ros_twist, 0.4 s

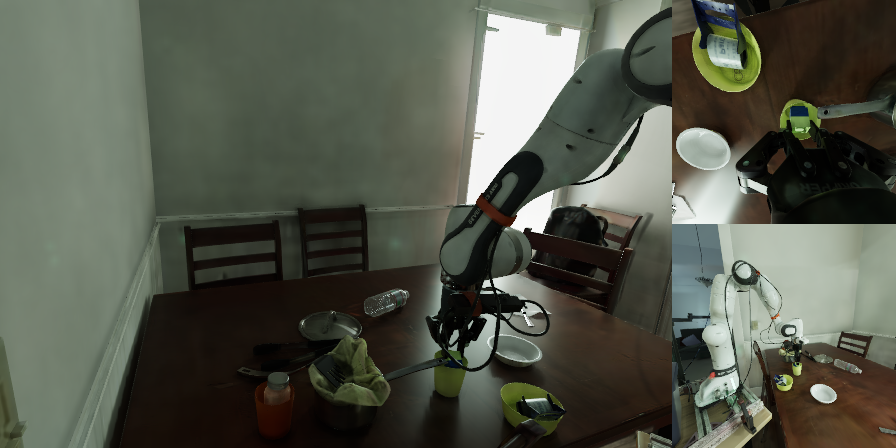R 443 -196 101, -1 -1 -100, 68 73 -1, 32. Camera 195 587 575, 59 -77 -23, -79 -62 4

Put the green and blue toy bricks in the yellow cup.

twist: {linear: {x: -0.001, y: 0.001, z: -0.028}, angular: {x: 0.00, y: 0.00, z: 0.00}}
gripper: {position: 0.005}
